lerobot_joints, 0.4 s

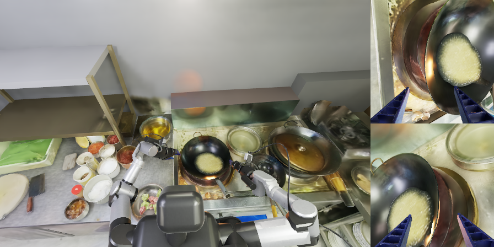R joints 27 -107 -7 -118 -17 11 25, 460 -398 211, 83 11 -55, -17 -89 -43, 66. L joints -67 31 -24 -69 71 78 50, 537 11 205, 29 -58 -76, 1 -80 61, 66. Camera -92 -43 1227, 68 -2 -73, -6 -100 -2
{"right_j1.pos": 26.9, "right_j2.pos": -106.8, "right_j3.pos": -7.2, "right_j4.pos": -117.6, "right_j5.pos": -17.1, "right_j6.pos": 11.0, "right_j7.pos": 25.4, "right_grip.pos": 64, "left_j1.pos": -67.4, "left_j2.pos": 31.2, "left_j3.pos": -24.0, "left_j4.pos": -68.9, "left_j5.pos": 70.8, "left_j6.pos": 77.9, "left_j7.pos": 50.4, "left_grip.pos": 64}

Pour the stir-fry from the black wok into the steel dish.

{"done": true}
